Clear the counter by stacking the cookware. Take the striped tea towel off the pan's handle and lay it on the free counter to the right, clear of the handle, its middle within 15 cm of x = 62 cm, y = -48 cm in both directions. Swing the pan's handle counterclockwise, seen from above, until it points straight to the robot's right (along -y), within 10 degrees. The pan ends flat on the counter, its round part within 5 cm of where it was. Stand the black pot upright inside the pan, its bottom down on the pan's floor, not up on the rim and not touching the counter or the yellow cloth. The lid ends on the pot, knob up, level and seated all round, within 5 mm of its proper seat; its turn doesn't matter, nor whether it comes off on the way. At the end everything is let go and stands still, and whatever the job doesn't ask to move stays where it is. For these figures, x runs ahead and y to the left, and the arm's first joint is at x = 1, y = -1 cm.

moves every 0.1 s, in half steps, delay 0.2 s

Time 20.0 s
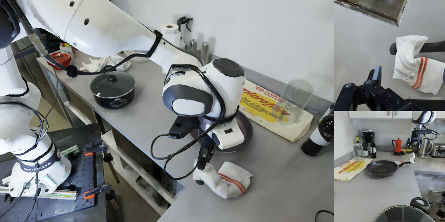C545 R531646340498600500540501592088e423533351

R505562505
R507552507
R507544507
R505538507503502495500
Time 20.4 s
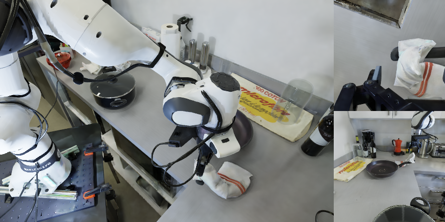C545 R531655340497600499540502592088e426535352

R505534509503502495500
R505532509503502495500
R505532509503502495500
R505528509503502495500
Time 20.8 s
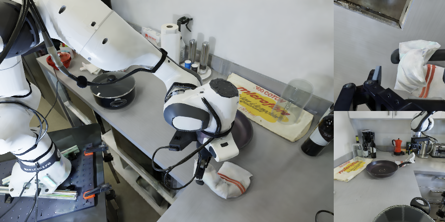C545 R531659340497600498539503592088e429536352

R503526510505502495500
R503526510505502493500
R503522510505502493500
R503520510503502495500
